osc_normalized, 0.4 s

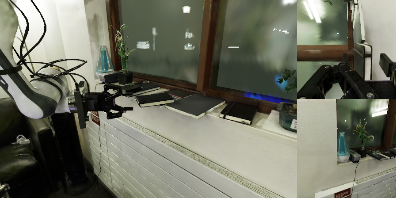R 561 -51 32, 69 -72 -2, -1 2 -100, 56. Camera 189 -489 250, 69 64 -34, 68 -74 -2

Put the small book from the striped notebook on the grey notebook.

[0.116, -0.123, -0.010, -0.001, 0.003, 0.003, -0.26]
